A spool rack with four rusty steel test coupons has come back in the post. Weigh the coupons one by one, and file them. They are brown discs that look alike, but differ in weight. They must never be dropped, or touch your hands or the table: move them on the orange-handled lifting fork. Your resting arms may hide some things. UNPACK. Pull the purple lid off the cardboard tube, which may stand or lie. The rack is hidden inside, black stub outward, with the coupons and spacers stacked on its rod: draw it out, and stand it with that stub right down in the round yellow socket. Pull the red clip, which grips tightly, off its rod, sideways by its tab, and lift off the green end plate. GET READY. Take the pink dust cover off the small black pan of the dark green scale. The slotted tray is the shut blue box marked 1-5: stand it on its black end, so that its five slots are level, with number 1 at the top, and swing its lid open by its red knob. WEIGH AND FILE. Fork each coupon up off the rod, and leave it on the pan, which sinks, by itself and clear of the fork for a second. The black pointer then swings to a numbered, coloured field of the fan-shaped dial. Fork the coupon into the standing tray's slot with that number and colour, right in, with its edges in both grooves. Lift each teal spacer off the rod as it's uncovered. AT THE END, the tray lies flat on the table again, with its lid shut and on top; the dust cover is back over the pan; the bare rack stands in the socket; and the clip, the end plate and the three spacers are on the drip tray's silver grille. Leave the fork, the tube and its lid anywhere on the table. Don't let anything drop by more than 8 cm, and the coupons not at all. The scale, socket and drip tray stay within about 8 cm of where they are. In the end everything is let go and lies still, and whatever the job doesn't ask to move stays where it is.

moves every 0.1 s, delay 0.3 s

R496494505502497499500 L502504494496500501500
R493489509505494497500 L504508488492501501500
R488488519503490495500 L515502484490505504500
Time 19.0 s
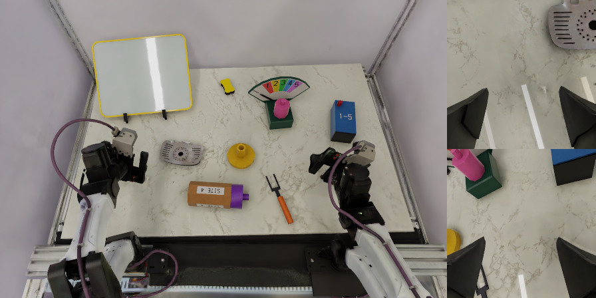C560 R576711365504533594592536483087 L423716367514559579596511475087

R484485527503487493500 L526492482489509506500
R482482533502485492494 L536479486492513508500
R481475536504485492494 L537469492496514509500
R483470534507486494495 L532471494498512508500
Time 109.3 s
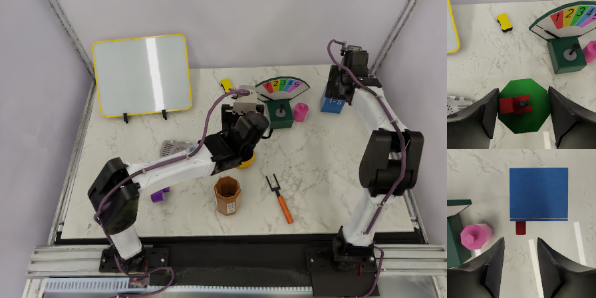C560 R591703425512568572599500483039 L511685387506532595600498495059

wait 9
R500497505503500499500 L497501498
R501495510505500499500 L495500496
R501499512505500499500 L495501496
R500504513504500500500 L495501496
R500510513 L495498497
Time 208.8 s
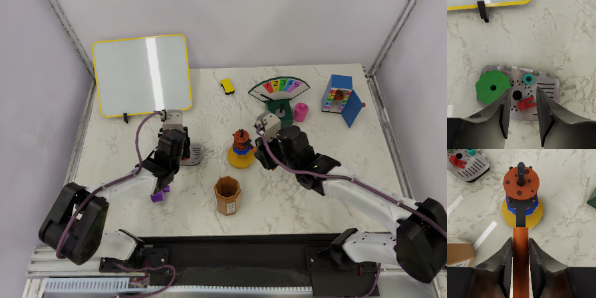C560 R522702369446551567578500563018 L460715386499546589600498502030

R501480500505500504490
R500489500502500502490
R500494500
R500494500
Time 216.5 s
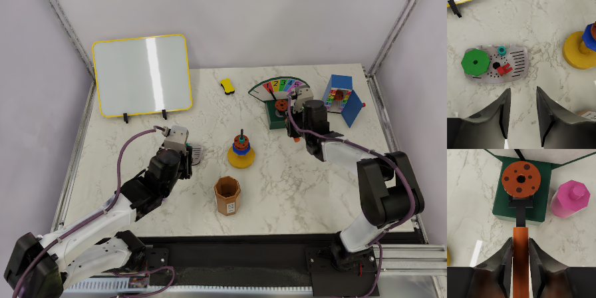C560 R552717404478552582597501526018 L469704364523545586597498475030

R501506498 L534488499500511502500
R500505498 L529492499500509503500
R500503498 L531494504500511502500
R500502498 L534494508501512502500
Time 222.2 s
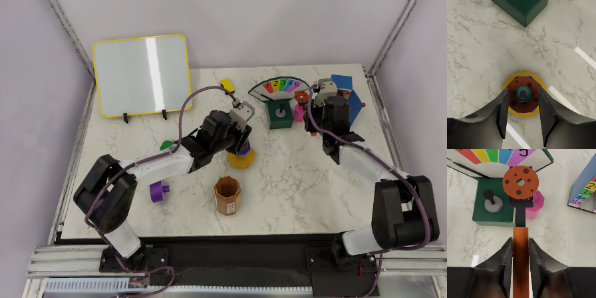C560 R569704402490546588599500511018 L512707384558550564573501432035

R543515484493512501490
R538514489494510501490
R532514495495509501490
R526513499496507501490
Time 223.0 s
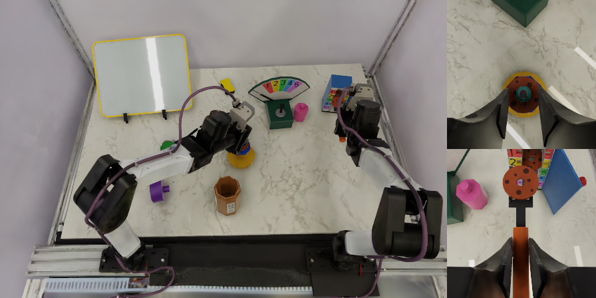C560 R593705397511549586599500488018 L512707384558550564573501432035

R501508514497500501490
R501507515
R501507513
R501507509
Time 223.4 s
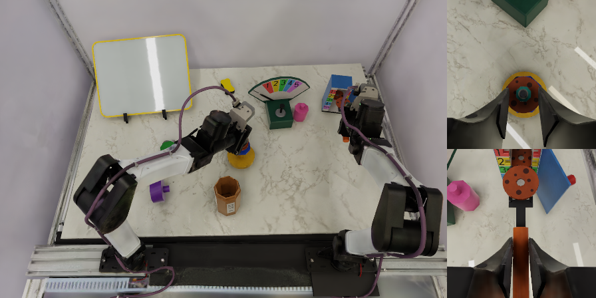C560 R595707399512551585599500486018 L512707384558550564573501432035

R501507507
R500507506
R500506506
R500507505
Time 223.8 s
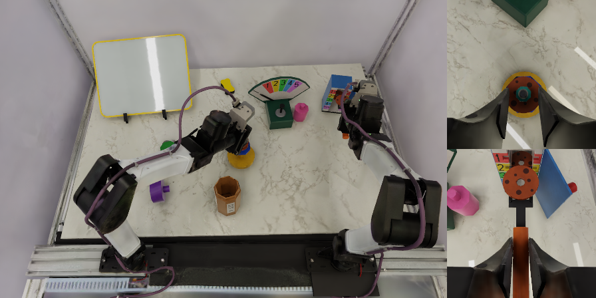C560 R595707401512551585599500486018 L512707384558550564574501432035

R500507505
R500507506
R500507506
R500506505
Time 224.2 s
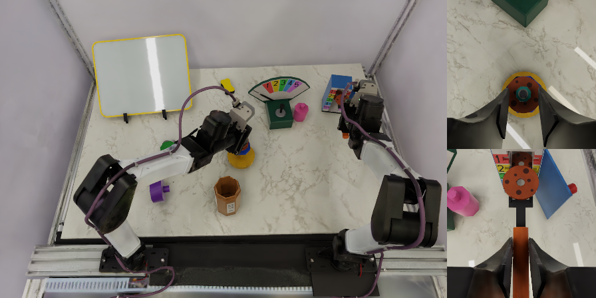C560 R595707401512551585599500486018 L512707384558550564574501432035

R500504504
R500503504
R500503504
R500502503
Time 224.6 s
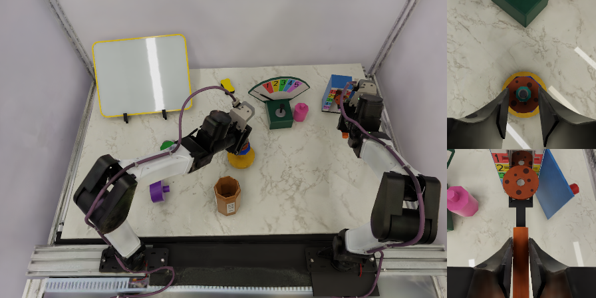C560 R595708402512552585599500486018 L512707384558550564574501432035

R500500502
R500499502
hold
hold
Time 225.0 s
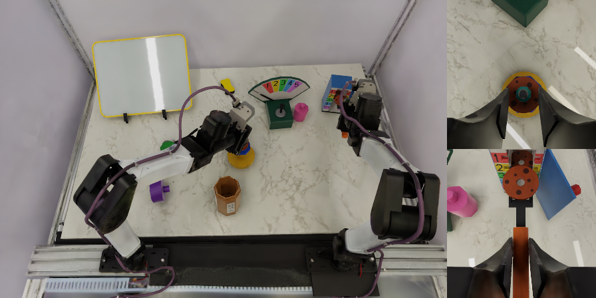C560 R596708403512553584599500486018 L512707384558550564574501432035

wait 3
R501499503 L500500500500500500465
R501499506 L500500500500500500465
R501499508 L500500500500500500477
R501499508 L500500500500500500484
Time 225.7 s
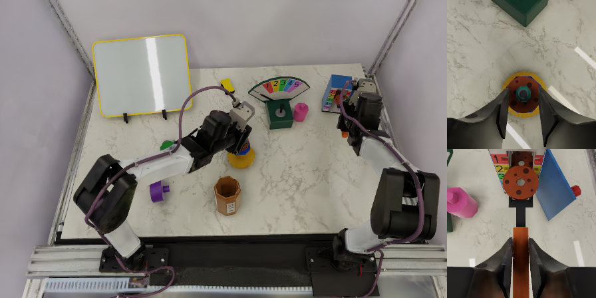C560 R596709403512553584599500486018 L512707384558550564574501432029

R500499505 L497500496498500502484
R500499503 L494500493496500504484
R500499502 L494492493496500504490
L493484494496500503490
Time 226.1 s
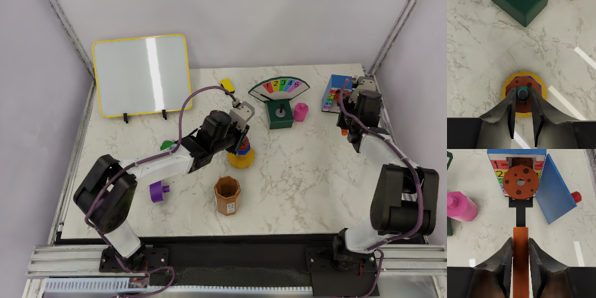C560 R596708405512553584599500486018 L512707384558550564574501432017

R500500502 L494477496497500503490
L496471497
R500500502 L498464497
L498459497
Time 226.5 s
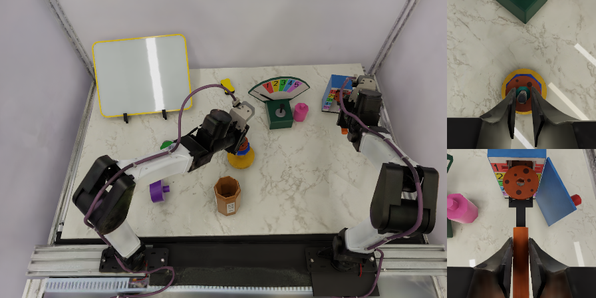C560 R596708406512552584599500486018 L511706383557553562573501432017

R501499502 L498457498
L499456499
L501451501504500497490
L502451502505500495490
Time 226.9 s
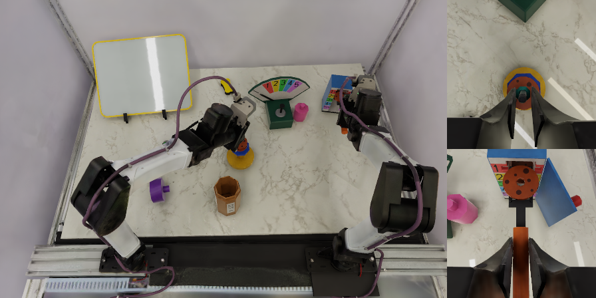C560 R596708406512553584599500486018 L510702382556556561573501432017

R500500501 L502453503506500494490
L502457504506500494490
L505461506507500494490
R500500501 L507464507508500493490
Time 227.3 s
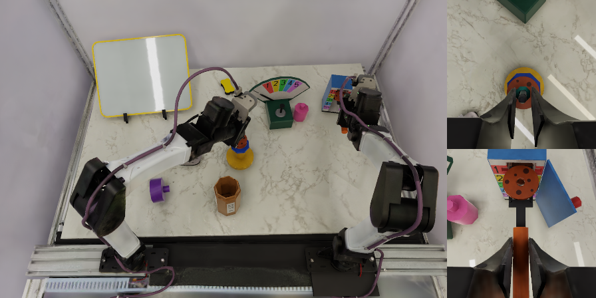C560 R596708407512552584599500486018 L510697382555558560573501432017

L507465507508500493490
R500500502 L507465508508500493490
L506465508508500493490
R500500502 L506465508508500493490
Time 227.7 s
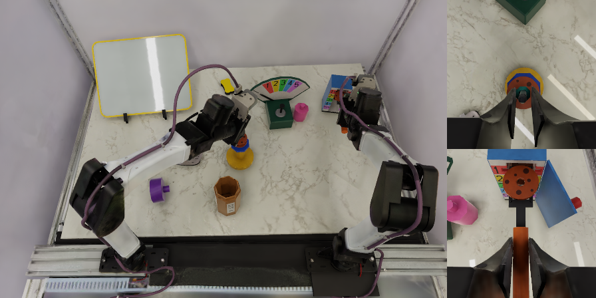C560 R596708407512552584599500486018 L510696382555558560573501432017

L506466508508500493490
L507465508508500493490
R501499504 L506467507507500493490
R501500506 L504476504505500495490
R501500507 L501490502503500498490
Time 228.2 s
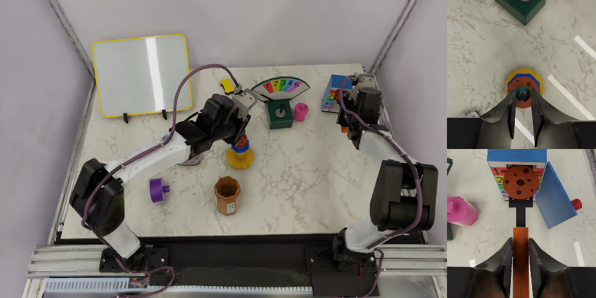C560 R596708407512552584599500486018 L511694383556557561573501432017

R501501507 L500503500
R500500504 L500509499
R500500502 L499510499
L499510499
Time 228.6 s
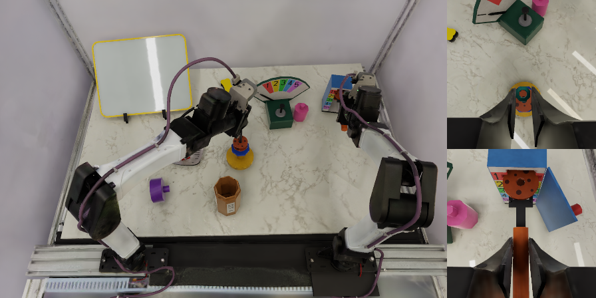C560 R596708409512552584599500486018 L512685385559548565574501432017

L499510500
L499510500
L499509500
L499509499
L499509499
L499509499
L499509499
L499508499
L499505499
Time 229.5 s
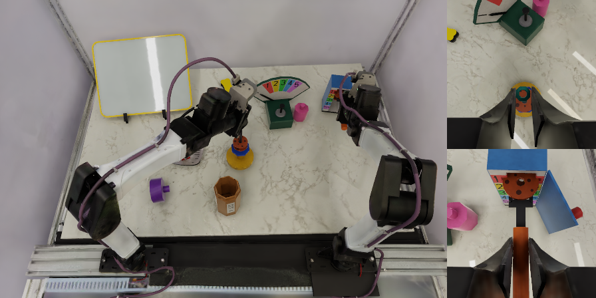C560 R596708410512552584599501486018 L512685385559548565574501432017

L499502499
hold
hold
R500500500 L499499498
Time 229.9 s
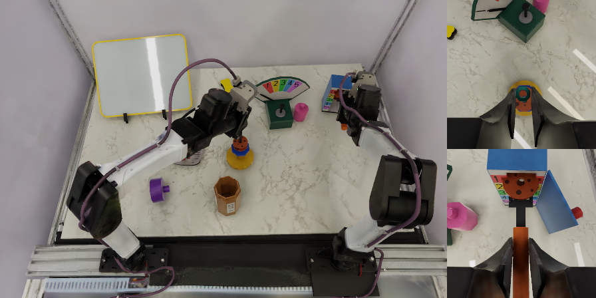C560 R596708410512552584599501486018 L512687385558550564574501432017

R500500501 L497497496
L486488499501499499490
L474478503503498497490
L474475503504498496490
R501500502 L465476508506495495490
L464483509507495494490
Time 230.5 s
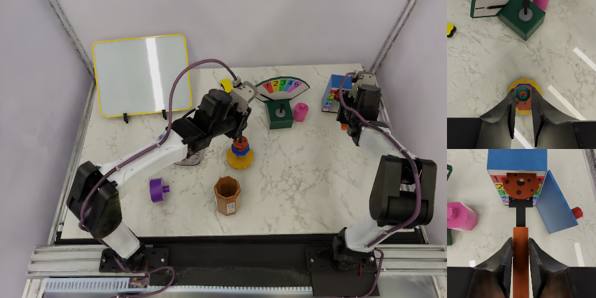C560 R596708410512552584599501486018 L511688384558551564574501433017

R500500502 L462493510506494494490
R500500502 L464501512507494494490
R500500503 L469503513508494493490
R501499502 L473506512509494493490
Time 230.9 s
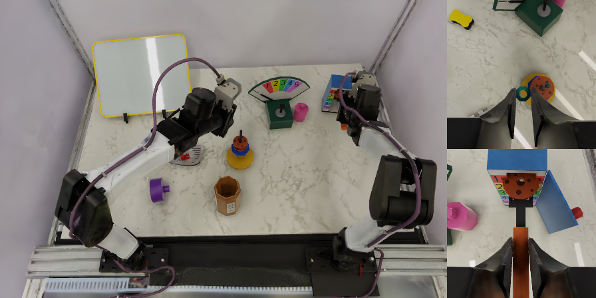C560 R596708410512552584599501486018 L500687386553550569579502438017

R500499502 L477508512509494493490
L479509513509494493490
L480509514510494493490
L488497513510496493490
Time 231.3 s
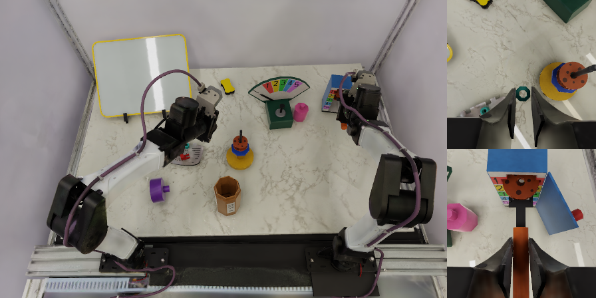C560 R597708411512552584599501486018 L486699389545551573584502446017

R500501500 L490499513510495494490
L490504514509495494490
R500501501 L486517513508493495490
L486516512505494496490
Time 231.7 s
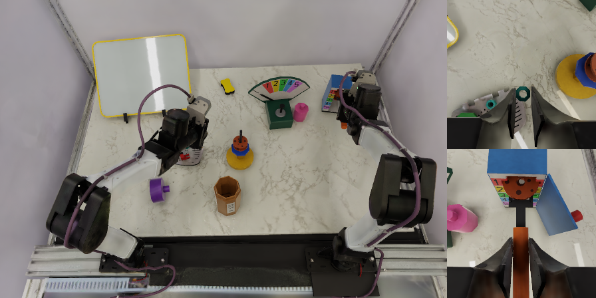C560 R597708411512552585599501486018 L480707390542549576587502451017

R501500504 L489519510504495497490
R502500506 L493514510504496497490
R502500507 L493517508504496497490
R501501506 L494516507502496497490
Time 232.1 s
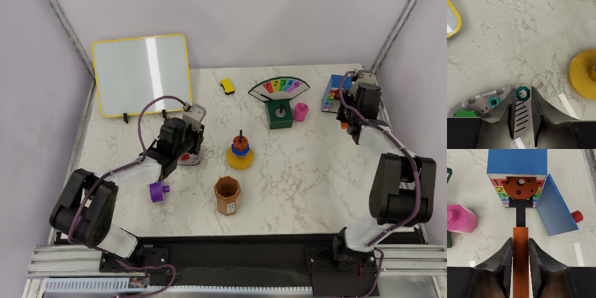C560 R597708411512552584599501486018 L476716390539548579589502455017

R501501506 L495512507502497497490
R501501506 L498505508503498497490
R501501506 L499504508503498497490
R501501505 L500504506503498497490
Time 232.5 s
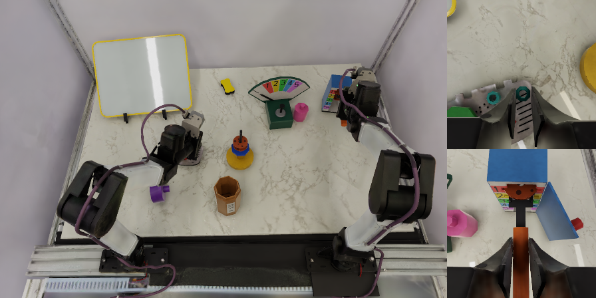C560 R597708414512552585599501486018 L474725389536551578590502457017

R501502503 L500503505503499497490
R501502503 L500501505503499497490
R501502504 L500500505502499497490
R502502505 L500500505502498497490
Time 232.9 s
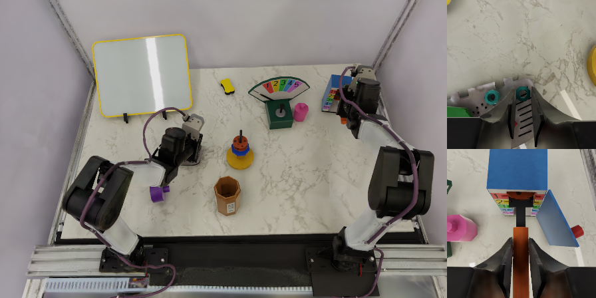C560 R597708416512552585599501486018 L473729390536551578590502457017

R502502505 L499501505501498498490
R501502503 L499500504501498498490
R501502500 L500498505501499497490
R501502499 L500498504501499498490
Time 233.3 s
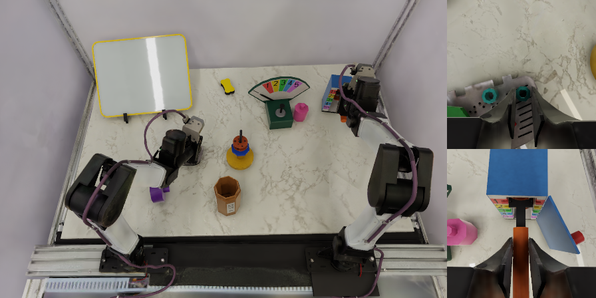C560 R598708418512551585599501486018 L473731389536551578590502457017

R501502499 L499499504
R501502499 L499498504501498498490
R501502499 L499498504
R501502499 L499499503
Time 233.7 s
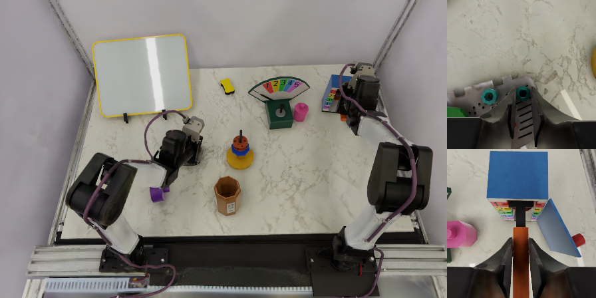C560 R598708418512552585599501486018 L473731389536551578590502457017

R501502499 L499499502
R501502499 L500499502
R501502499
R501502499
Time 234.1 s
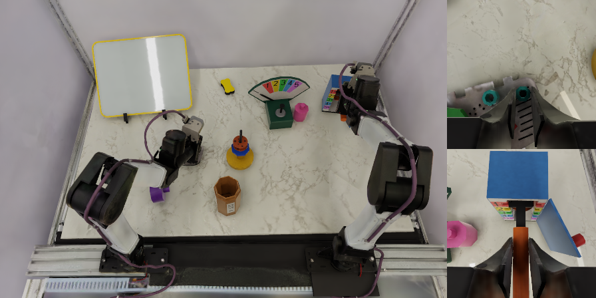C560 R598708419512552585599501486018 L473731390536550579591502458017

R501502499
R501502499
R500502499
R500502499
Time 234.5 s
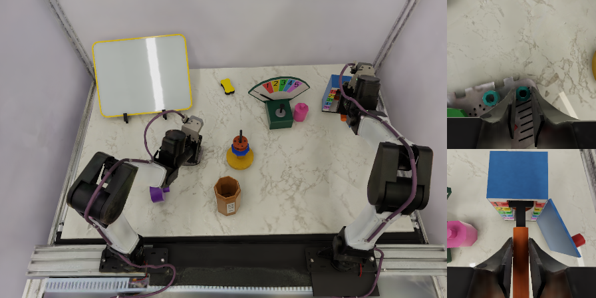C560 R598708419511552585599501486018 L473731390535550579591501459017

R500502499
R500502499
R500502499
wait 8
R500506499 L500499500500501500514
R500511499498500500490 L500499500500501500514
R500511499 L500499500500501500513
R500511498
R499510497 L500496501501500500500
R499504498 L500494501502500499500
R499500498 L500489501
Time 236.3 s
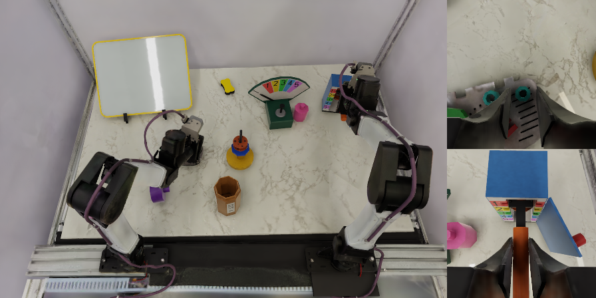C560 R598709419512552585599501486018 L473731390535550579591501459030

R499499498 L500485501503500499500
R499499498 L499481498501500499500
R499499498 L497477495500500500500
R499499499 L495473490
R499497500 L494472488500500500500
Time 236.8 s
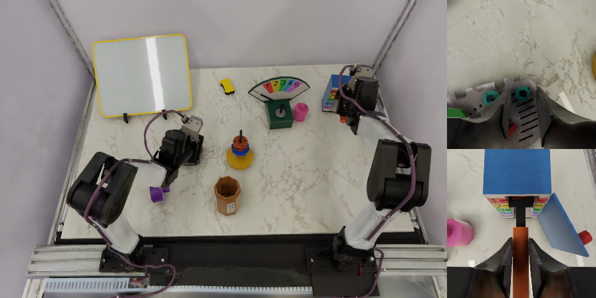C560 R598711419512554583599500486018 L473730390535550579591501459030

R499496501 L494475487
R499495501 L494480487500500500500
R499495501 L494489489
R499496501 L495493489499500501500
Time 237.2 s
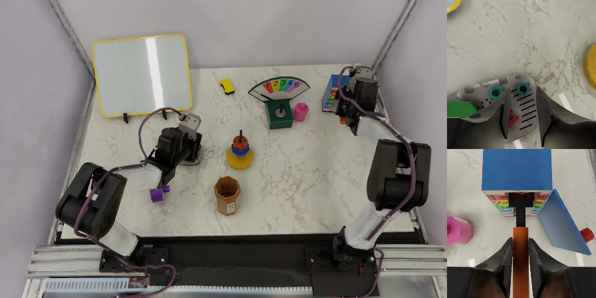C560 R598712418512555583599500486018 L472723388536548580591501459030

R500495501 L495496489499500500500
R500495501 L495495489500500500500
R500495501 L495494489
R500495501 L495494489500500500500
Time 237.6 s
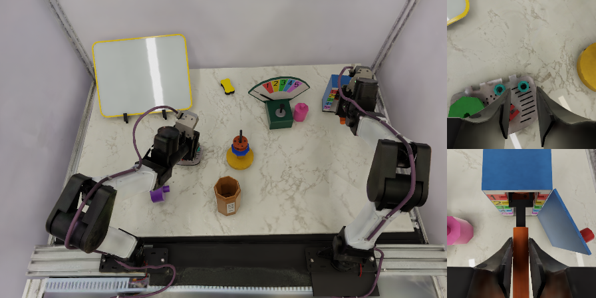C560 R598712418512555583599500486018 L471718387536546581591501459030

R500496501 L495495490
R500497501 L496499490
L496502491
L496505492
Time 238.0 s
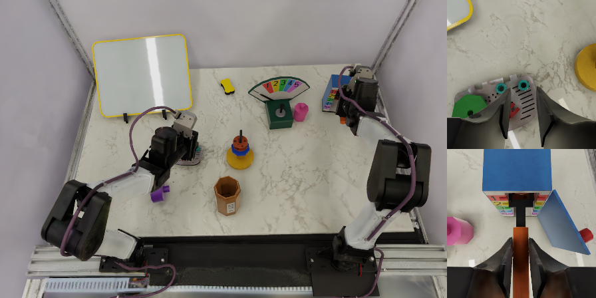C560 R598711418512554583599500486018 L471715386537544582591501459030

L497505492
L497505493
L497504493
L497503494
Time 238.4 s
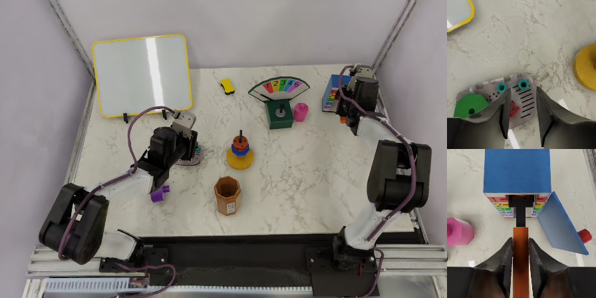C560 R598711418512553584599500486018 L470714385537544582591501459030

L498501496
hold
hold
hold
